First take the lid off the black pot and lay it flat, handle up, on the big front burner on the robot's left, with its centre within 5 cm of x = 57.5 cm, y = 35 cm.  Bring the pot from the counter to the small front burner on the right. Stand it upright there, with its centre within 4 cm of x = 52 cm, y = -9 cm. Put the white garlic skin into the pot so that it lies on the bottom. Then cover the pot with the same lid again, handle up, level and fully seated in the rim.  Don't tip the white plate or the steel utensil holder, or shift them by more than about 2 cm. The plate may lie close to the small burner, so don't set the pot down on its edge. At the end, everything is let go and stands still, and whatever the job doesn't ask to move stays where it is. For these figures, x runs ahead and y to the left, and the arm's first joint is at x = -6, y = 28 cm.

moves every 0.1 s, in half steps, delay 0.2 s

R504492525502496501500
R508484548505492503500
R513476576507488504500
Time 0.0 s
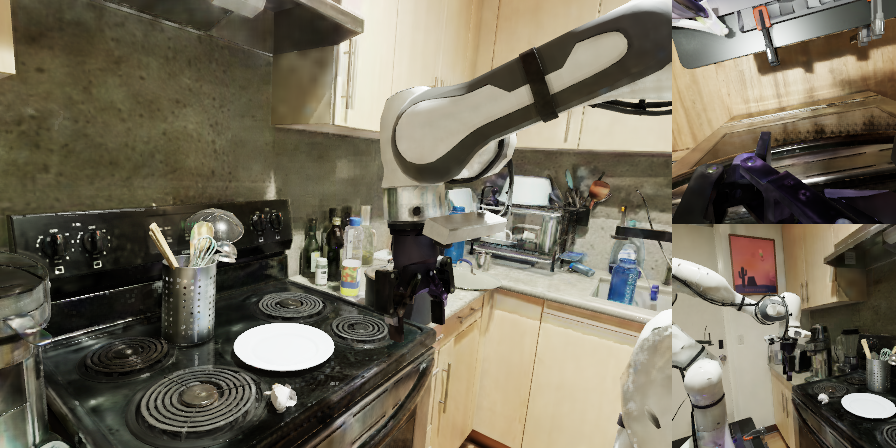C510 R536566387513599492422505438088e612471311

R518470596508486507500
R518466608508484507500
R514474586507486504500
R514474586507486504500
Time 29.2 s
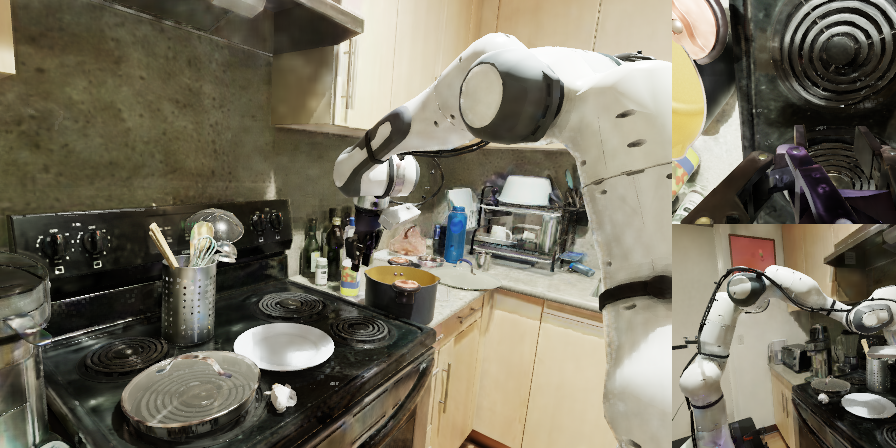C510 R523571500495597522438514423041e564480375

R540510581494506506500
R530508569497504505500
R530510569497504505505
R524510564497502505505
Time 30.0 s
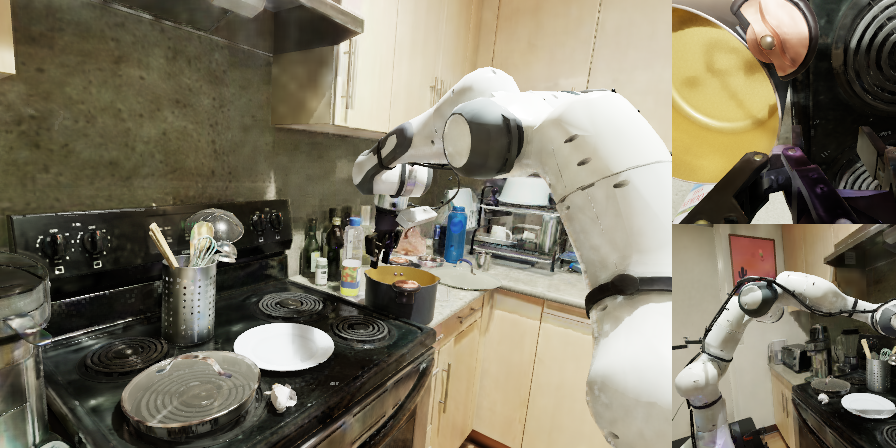C510 R536574516494598519431510429046e564491387

R496504532500498504500
R494502527
R494502527500498504500
R495502525
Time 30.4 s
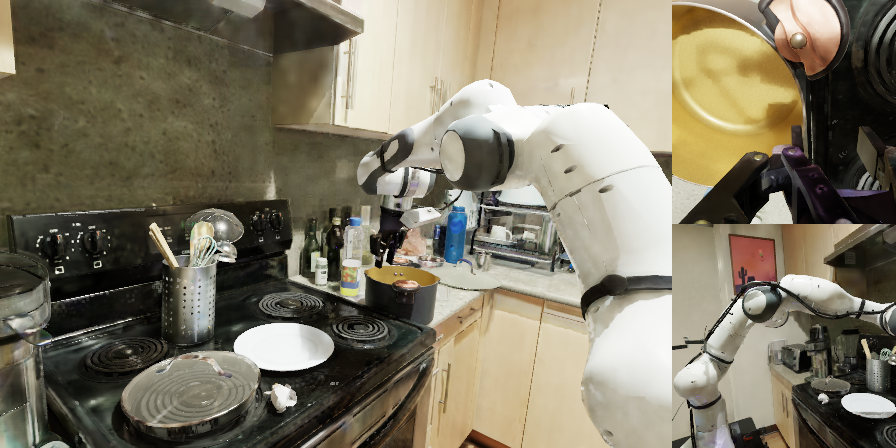C510 R539574520494598518430509429046e565494391

R498502524499500506500
R498504524499500506500
R496502520499498506500
R490502518
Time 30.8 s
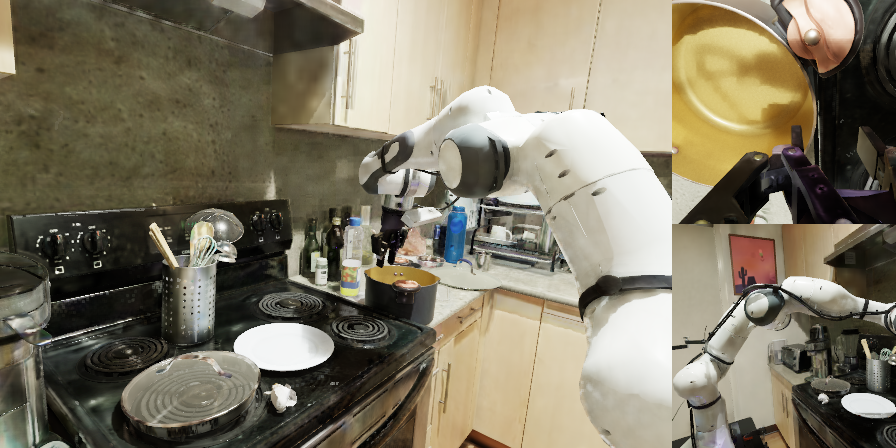C510 R541575523494598517429508430046e565497394

R486502513502496505500
R484500509503496504500
R483500506503496504500
R485500506503496504500
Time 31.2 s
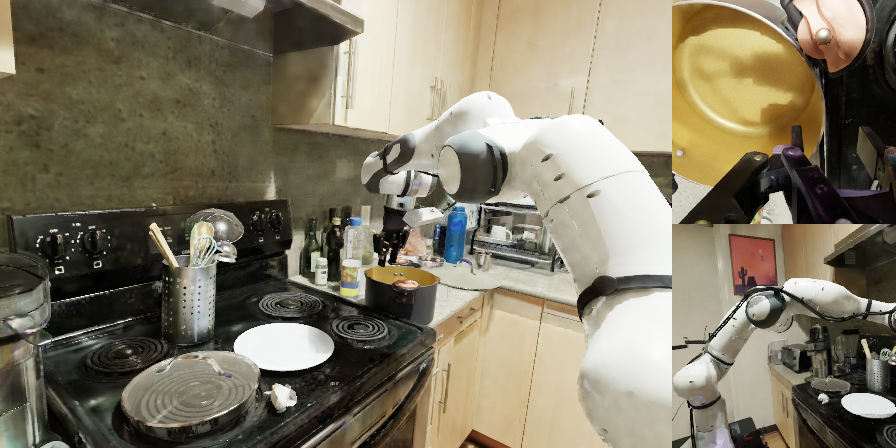C510 R541575524494598517428508431046e566498395

R487500507
R493502505
R495502504
hold
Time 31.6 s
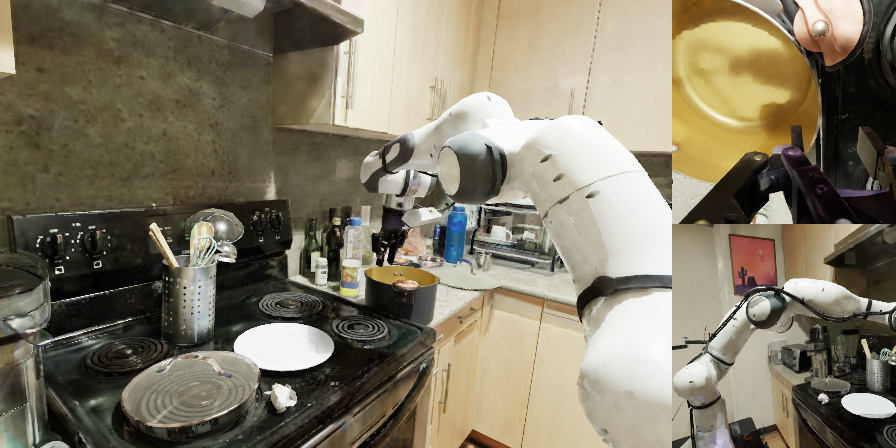C510 R539575524492598517429506430046e566499395

hold
hold
hold
hold
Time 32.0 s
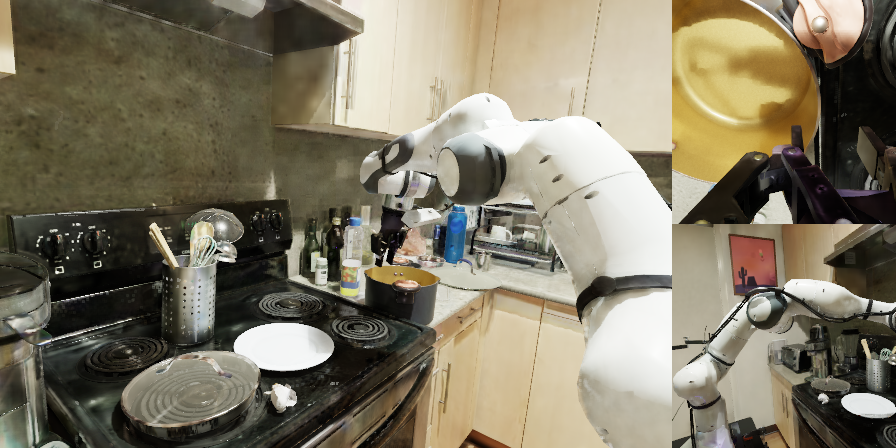C510 R539575525492598518430507429046e565499395

hold
hold
hold
hold
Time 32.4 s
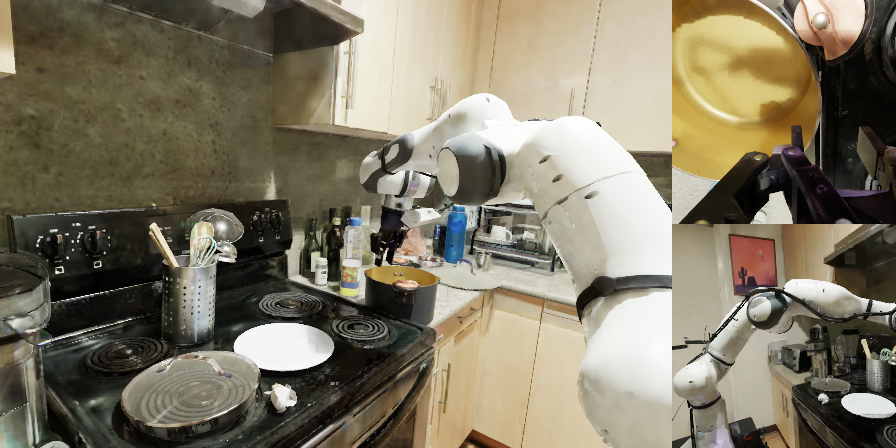C510 R539575525492598518430507429046e565499395

R501524503
R496546507
R494566511
R493580512
R491574511
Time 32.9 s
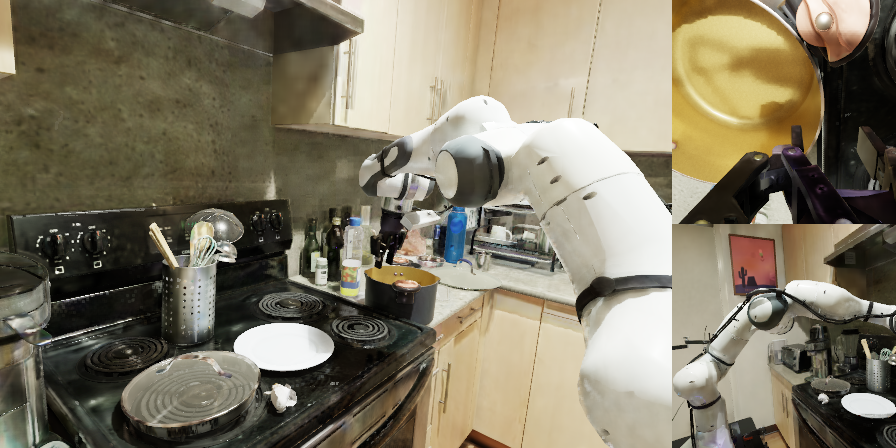C510 R539579526492598518429507430046e565501396

R491562509
R491550509
R488544509
R488540509
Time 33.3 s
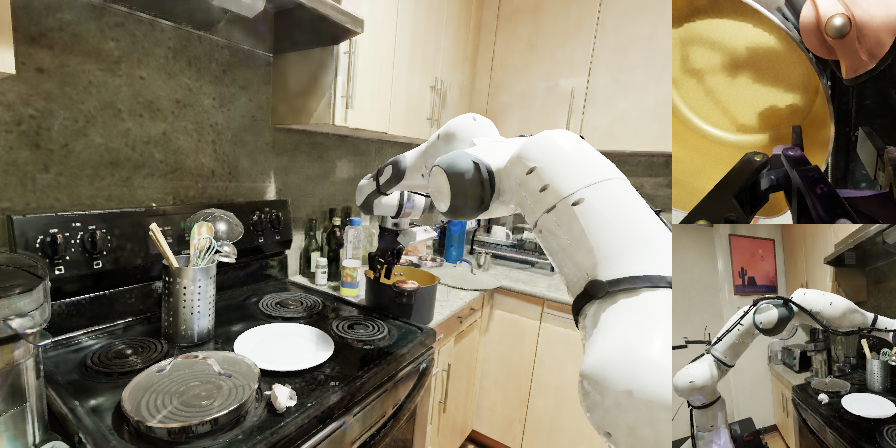C510 R539590527493598518429508430046e563506399

R487540511
R490526510
R491514509
R493502508500500504460
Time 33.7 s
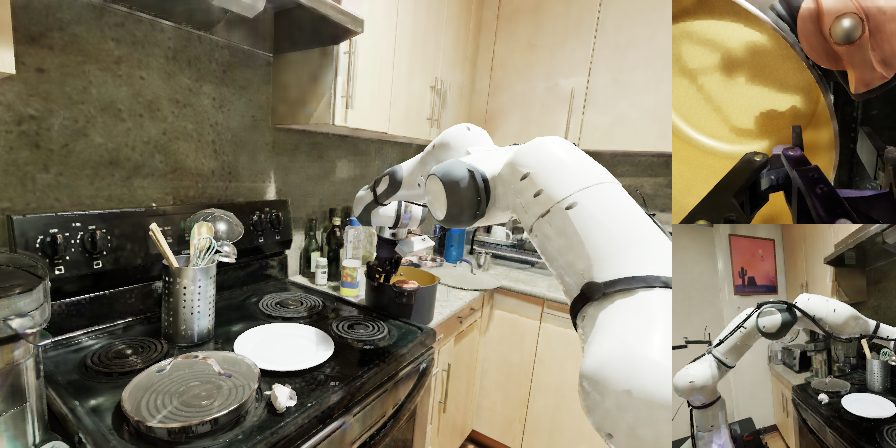C510 R538597528494598518429508430046e563508400

R494496506500500504460
R494494506500500504460
R495496504500500504469
R496498503498500504479
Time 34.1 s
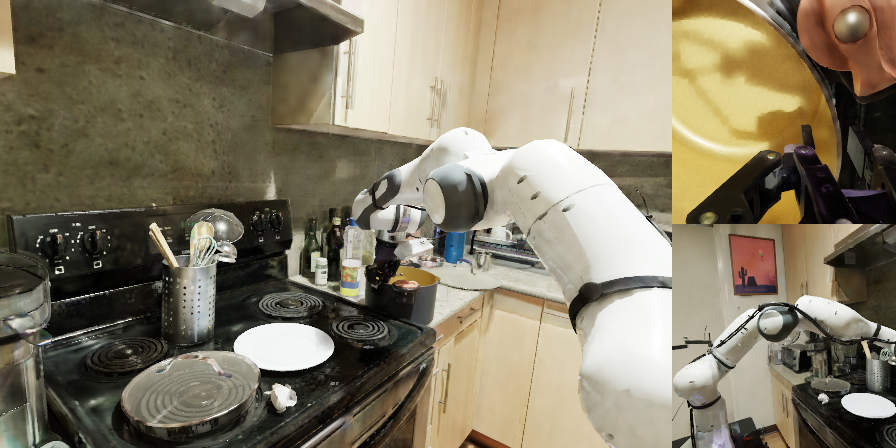C510 R538597529494598518429509430022e563509401

R499500502498500504489
hold
hold
hold
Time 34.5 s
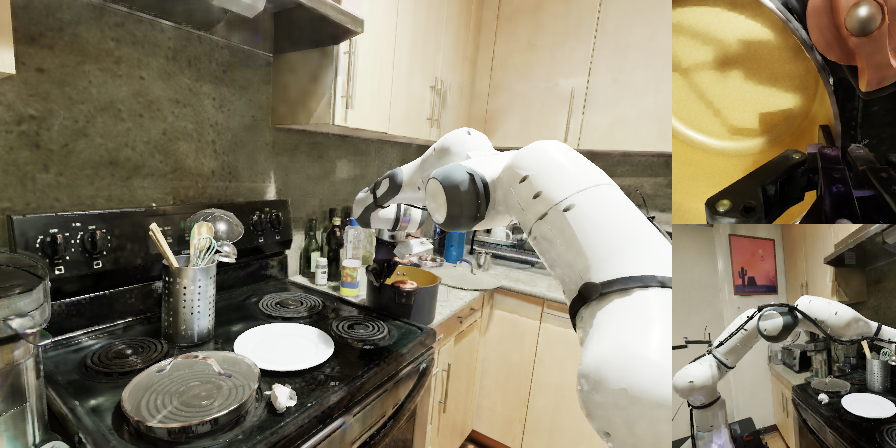C510 R537597529491598518429506430004e563510401

hold
hold
hold
hold
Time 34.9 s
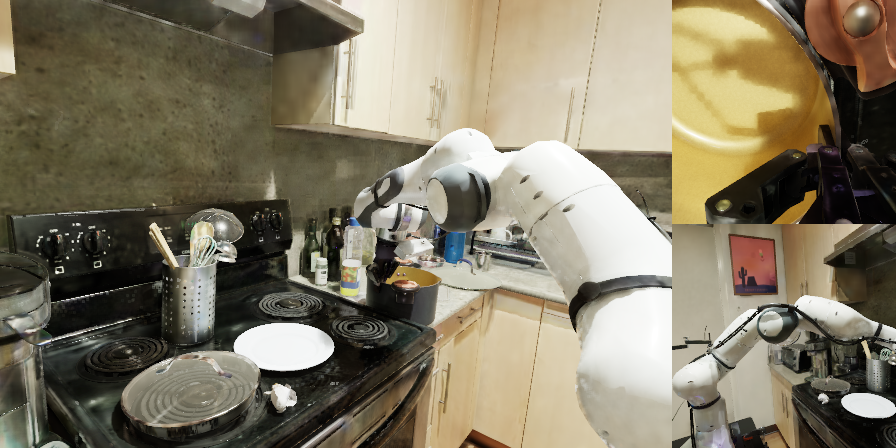C510 R537597529491598518429506430004e564510401

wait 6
R501482498
R501462498
R501436498
R500412500
R501388503
R502368508
R503370506506504501497
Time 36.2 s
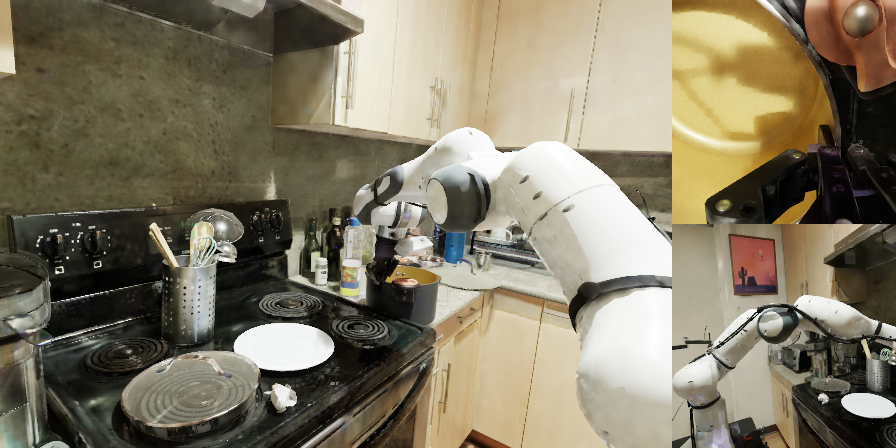C510 R537594528492599515430505429004e564510401

R505378503506504501497
R506402501504506502497
R505426498504506502497
R505442498504506502497
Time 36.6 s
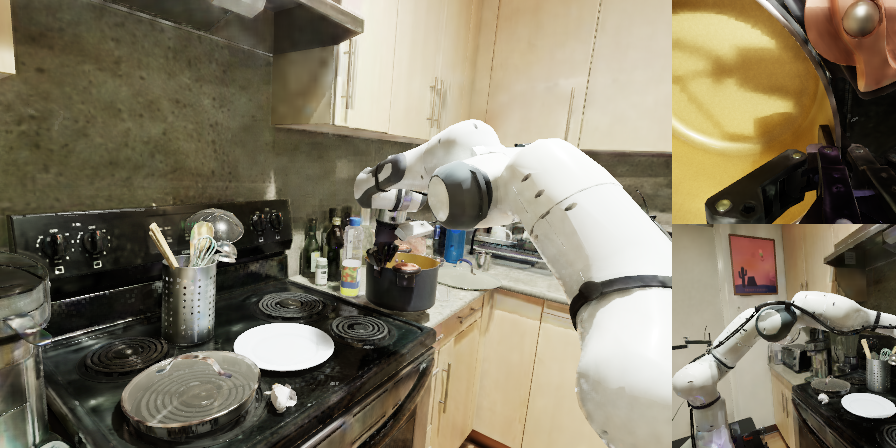C510 R537583529492598516431506428004e564509401

R505448498504506502497
R504450500504506502497
R504448500505506503497
R503452499504506502497
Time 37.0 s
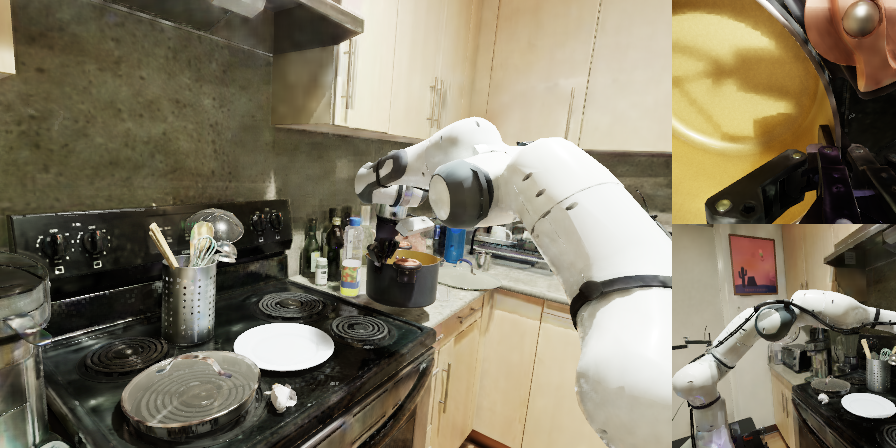C510 R537581529492598516431506428004e565508400

R502460496
R501478494
R501496494
R500510496
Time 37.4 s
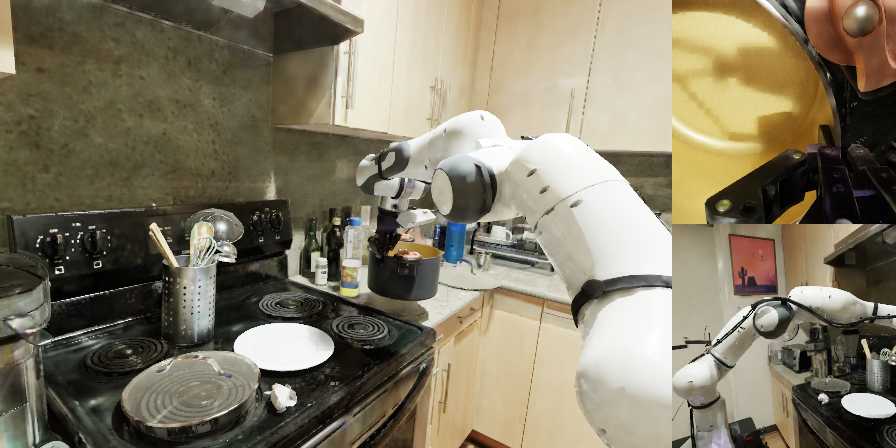C510 R537574530492598518429507430004e565506400

R500516496
R498514499
R496506503
R495500504
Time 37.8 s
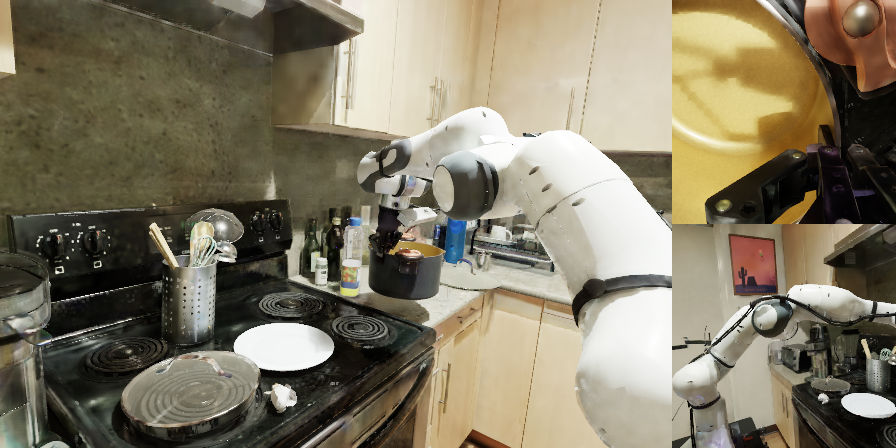C510 R538576528492598517429506430004e565505399

R494496506
R494496506
R494496506
R496496507
R497498505
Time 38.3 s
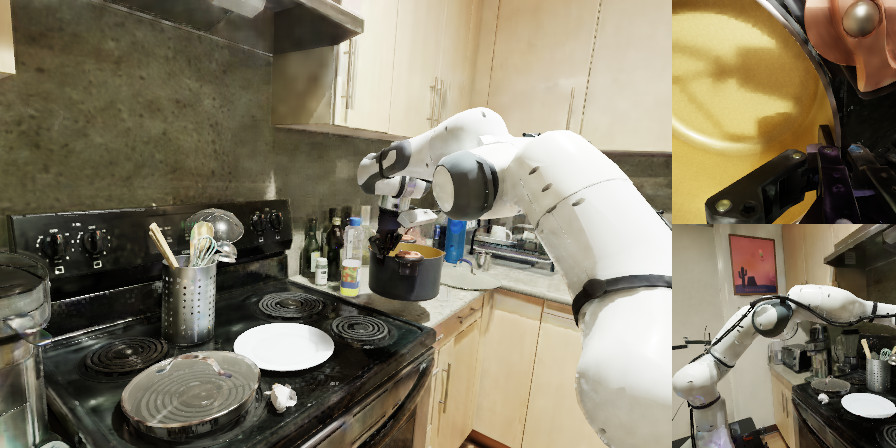C510 R537576528492598517429506430004e565505399

R500498504
hold
hold
hold
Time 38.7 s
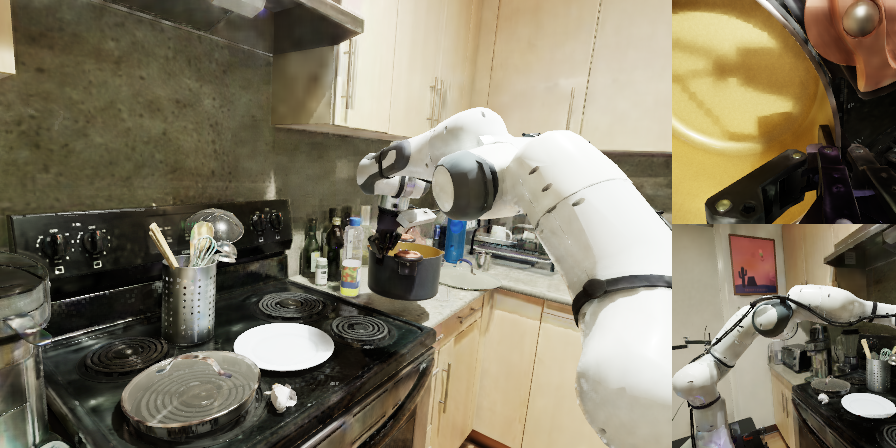C510 R537575529492598518429507430004e565505399

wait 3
R488502480
R476502457
R462500431
R451498407
R455494400
R458492390
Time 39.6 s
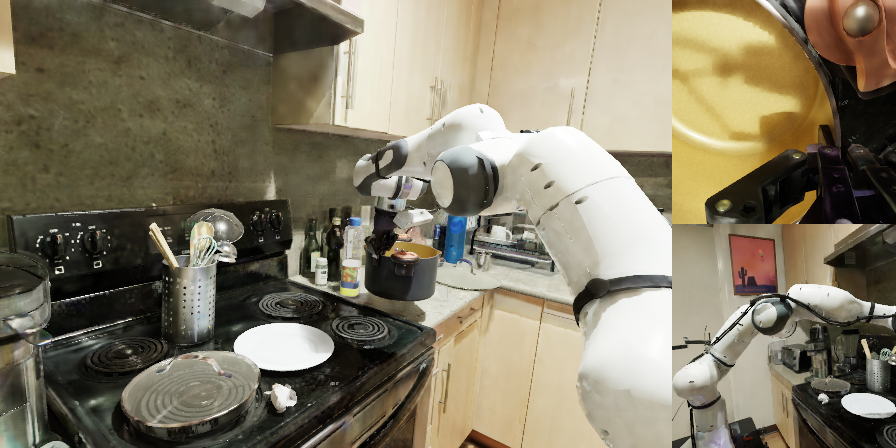C510 R532576526492598519430508429004e564501396

R465492385
R475496392
R474496390
R472496389
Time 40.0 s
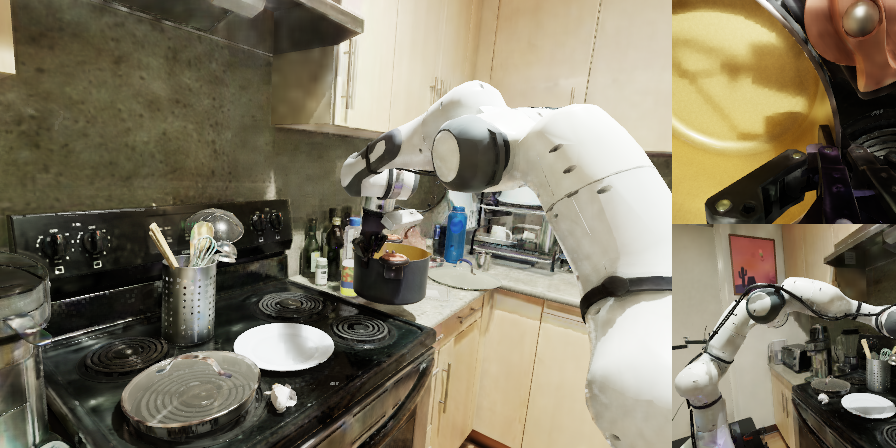C510 R524575514492598518430508429004e561493388

R476496395
R472496393
R471496391
R474496399
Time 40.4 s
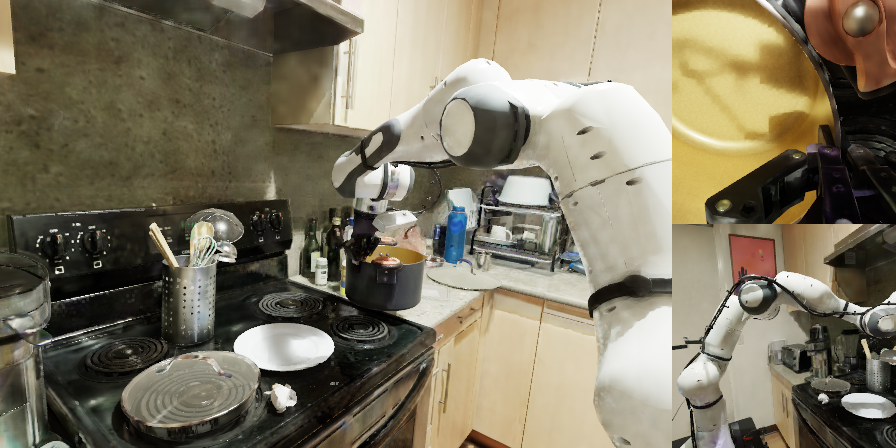C510 R517575501492598518430507429004e561485379

R471494395
R469494394
R474494401
R478504408
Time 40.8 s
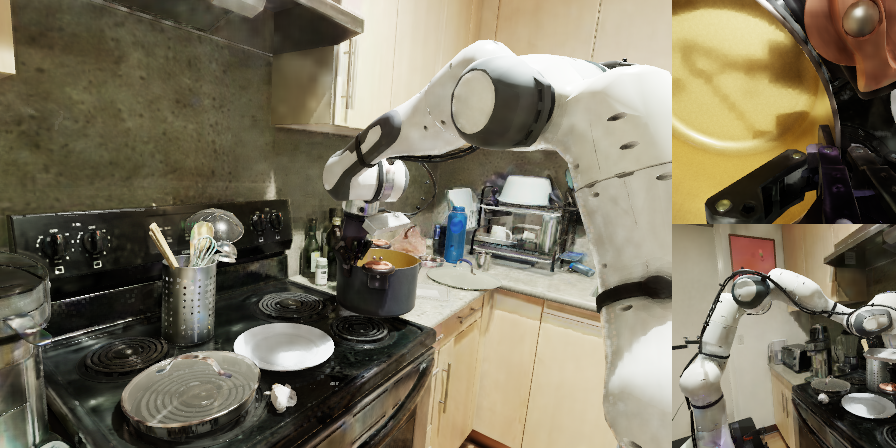C510 R511575491492598518430507429004e562480373

R484510418
R488516430
R498522449
R504526463
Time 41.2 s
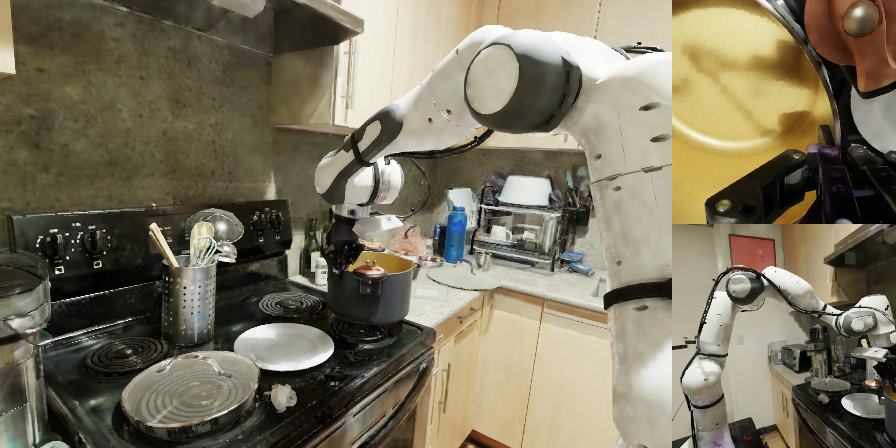C510 R506576481492598518430507429004e563477368

R509524475
R511522481
R509514484
R508512486
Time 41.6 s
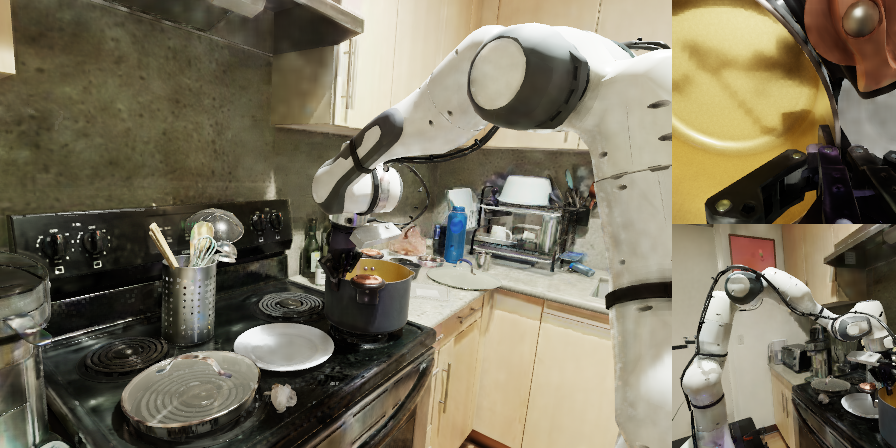C510 R506580478492598518430507429004e563476367

R507514488
R505518487
R504520489
R504516489
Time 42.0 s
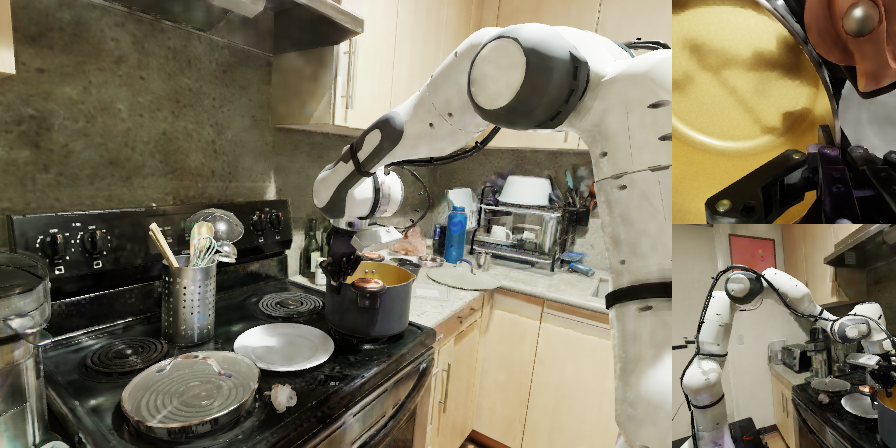C510 R506582478492598518430507429004e563476367

R503512490
R502508492
R502506492
R502506492
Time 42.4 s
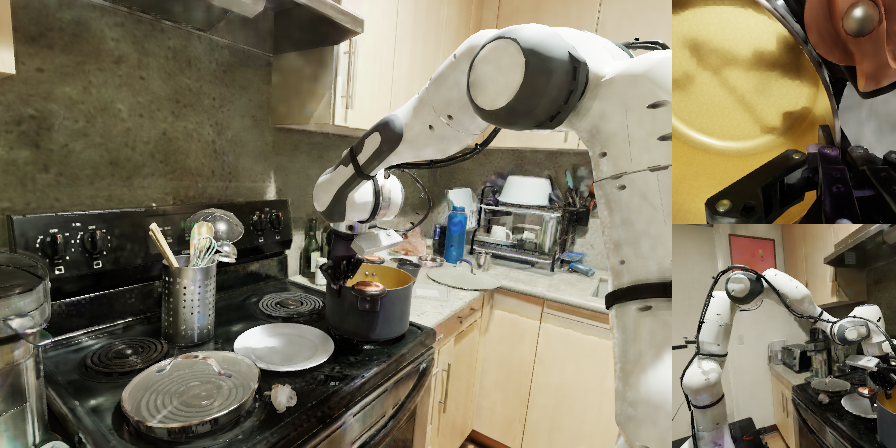C510 R506583477492598518430507429004e563476367

R504506493
R504504493
R504504493
R504504493
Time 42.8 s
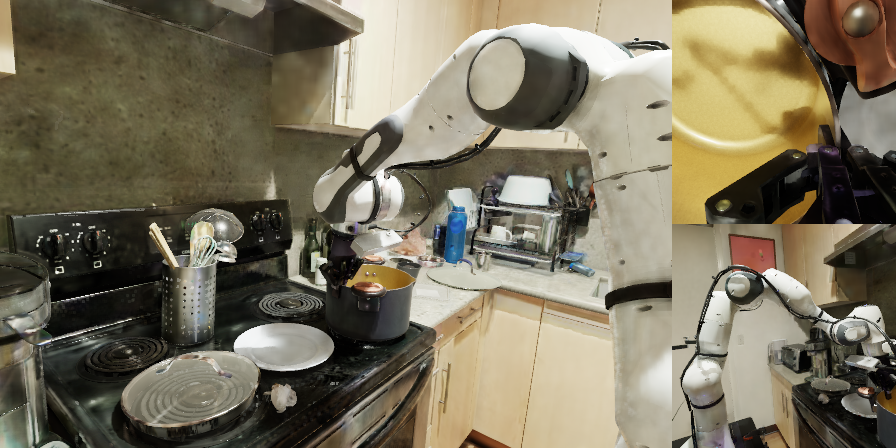C510 R506583477492598518429507429004e563476367

R504504493
R504504493
R502504492
R502504492
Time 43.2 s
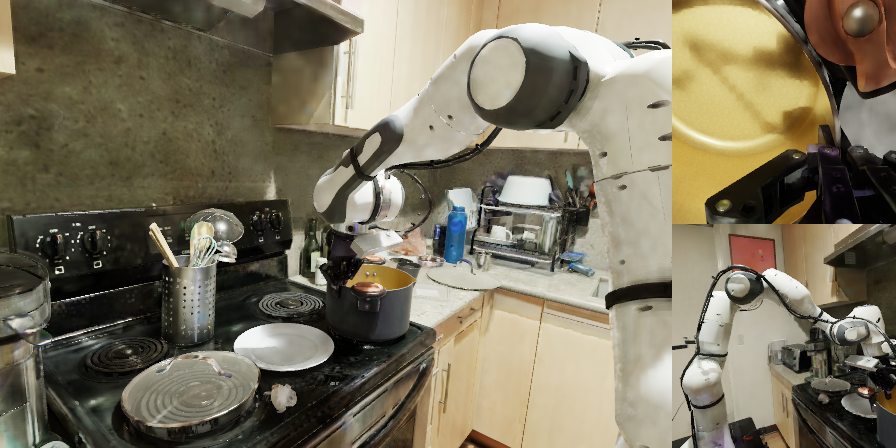C510 R506583477492598518429507430004e563476367

R501504494
R501504494
R500504496
R499504497
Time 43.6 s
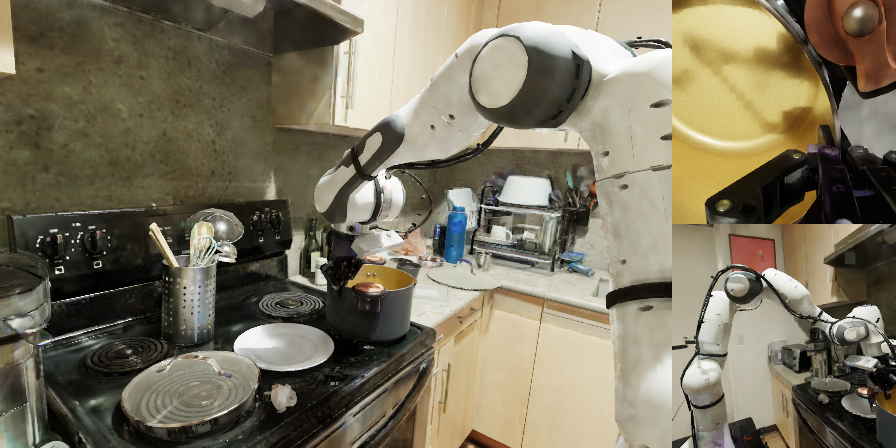C510 R507583477492598518429507430004e563476366

R499504497
R499504497
R499504497
R499504497
R499504497
R499504497
R501504498
R501504498
R501502498500500500537
R501500498500500500537
R501500498500500500534
R500500500500500500524
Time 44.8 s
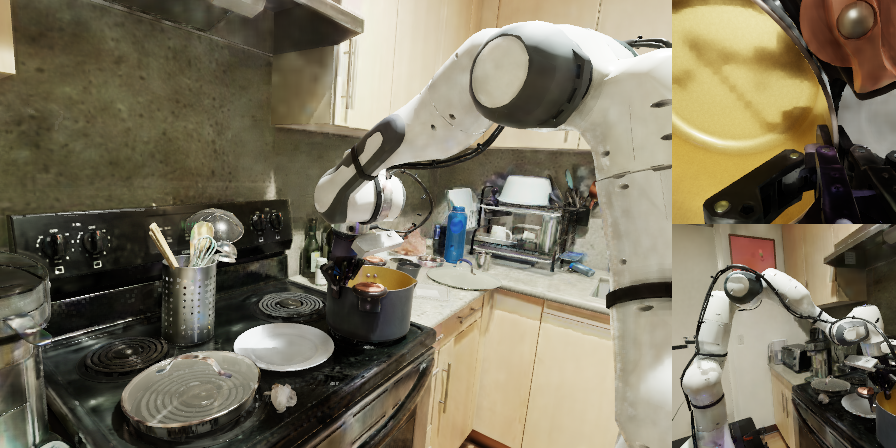C510 R506583476492598518429507430017e563476366

R502498501500500500514
R504498502500500500505
R505476498
R508454493
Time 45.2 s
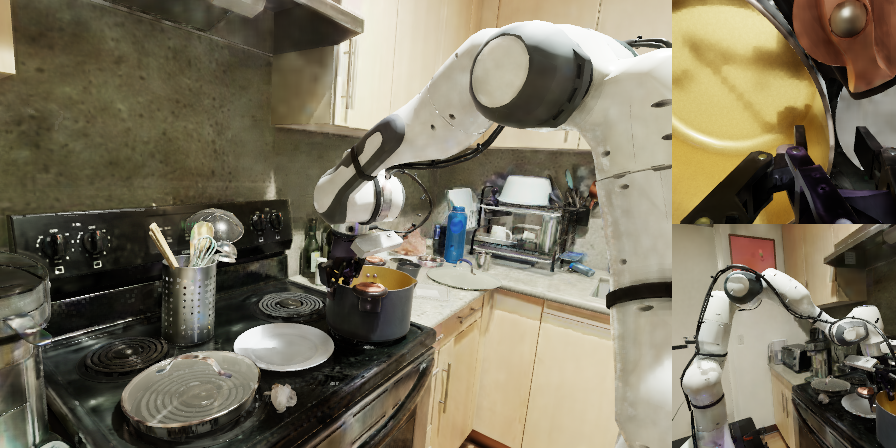C510 R506583476492598518429507430041e564475366

R510416485
R514386478
R504386452497492496500
R491398429497482494500
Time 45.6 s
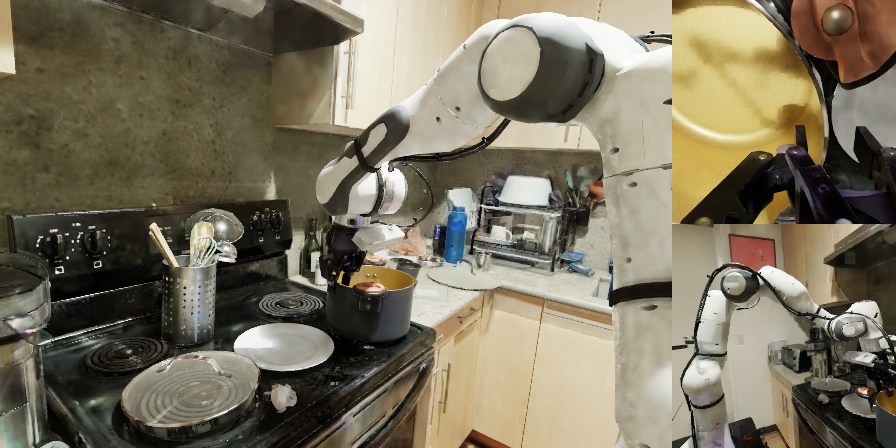C510 R507575475491598518429506429041e566473363

R476436411496474491509
R466470404496470491509
R467496406496468491507
R471506408494466490506
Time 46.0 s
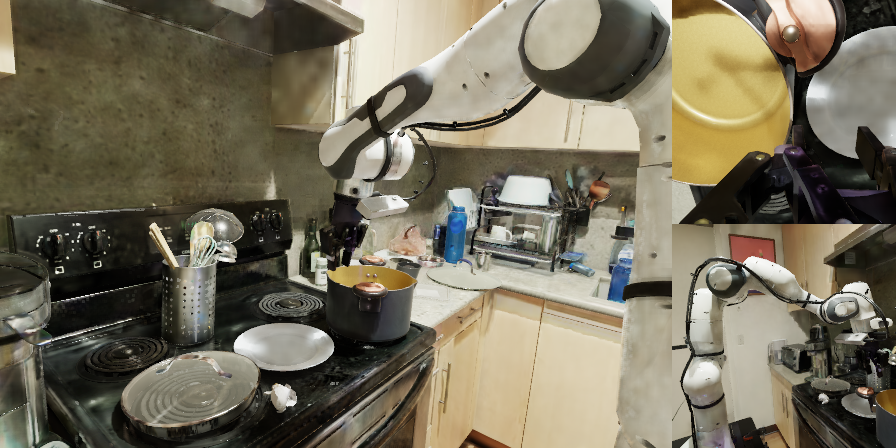C510 R504561463491599514436505423050e572469355

R473506412494466490506
R474502415496466491506
R474498415496464491505
R473498412496464491505
